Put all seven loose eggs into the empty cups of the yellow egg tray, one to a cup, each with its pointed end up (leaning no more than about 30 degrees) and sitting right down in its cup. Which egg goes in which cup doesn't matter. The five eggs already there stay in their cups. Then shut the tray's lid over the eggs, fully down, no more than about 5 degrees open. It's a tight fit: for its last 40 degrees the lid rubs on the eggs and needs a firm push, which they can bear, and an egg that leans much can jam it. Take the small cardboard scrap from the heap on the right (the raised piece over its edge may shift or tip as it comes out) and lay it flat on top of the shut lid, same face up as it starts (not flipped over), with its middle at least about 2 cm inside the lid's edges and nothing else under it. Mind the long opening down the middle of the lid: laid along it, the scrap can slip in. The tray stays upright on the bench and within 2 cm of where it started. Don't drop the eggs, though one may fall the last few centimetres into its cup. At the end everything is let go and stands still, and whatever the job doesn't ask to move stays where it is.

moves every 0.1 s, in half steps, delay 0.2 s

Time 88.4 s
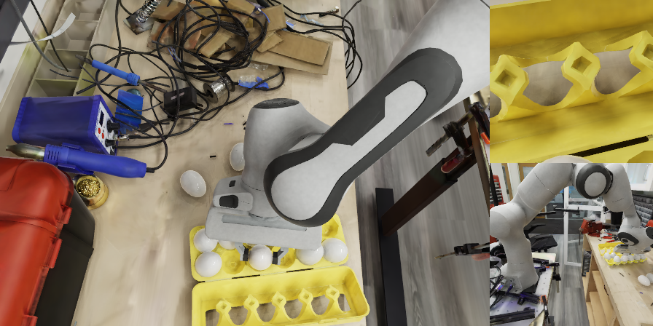C563 R509666286494577437401502512044e601553337

hold
hold
hold
hold
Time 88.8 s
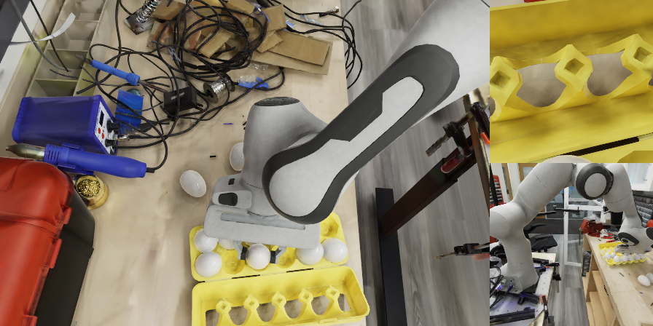C563 R508665286493577436401501512044e601553337

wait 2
R501502501500500500514
R501502501500500500508
R501502501500500500505
hold
R501500501500500500505
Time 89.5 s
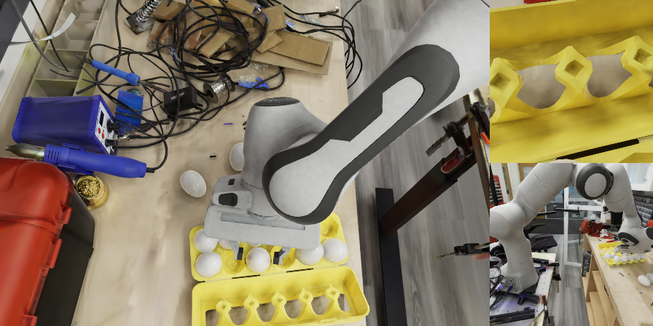C563 R508665286493576436401501512052e601553337

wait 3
R501492501
R501484501
R500452506504500499500
R499420511507502499500
R496404541529506496500
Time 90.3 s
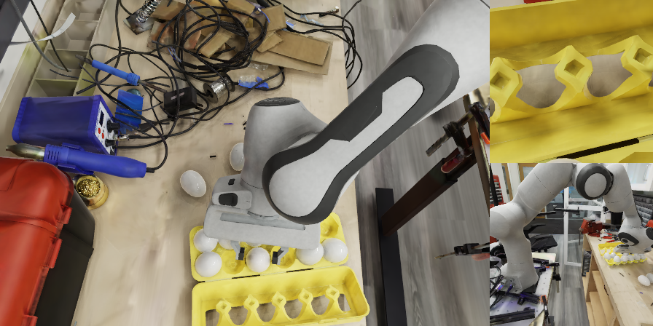C563 R508665286492576436401500512051e601552337

R498398569547512490500
R504426612577518481516
R504450639597522477516
R503472656611528470508
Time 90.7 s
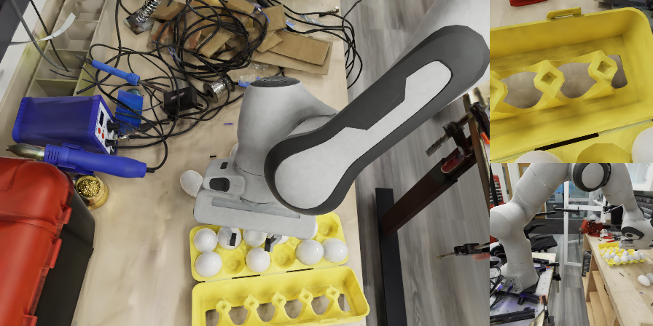C563 R504655292490583446401499516055e604547335

R497486664614530468500
R486500666614532465500
R474512669614532465500
R465528650602528467500
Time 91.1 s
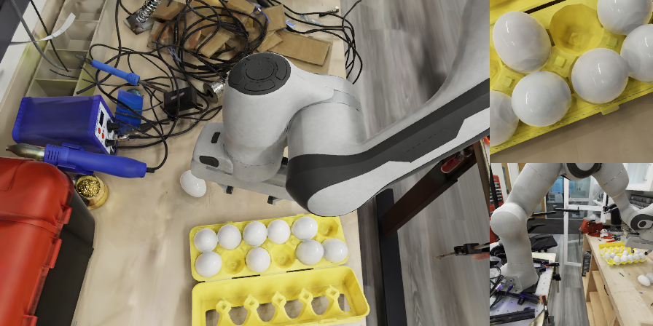C563 R505651315501600495404502527066e607543324

R461538632591524472500
R463534593567516482500
R467520565550512490500
R474500537534508496500
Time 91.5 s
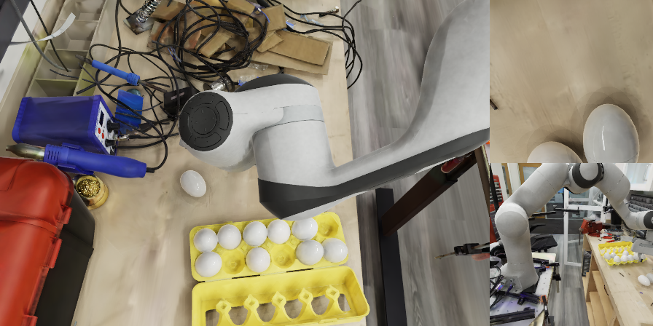C563 R504653334519592534408505539066e602553317

R482478525525506501500
R486468518521504503500
R492464518518504502500
R496468517518504502500
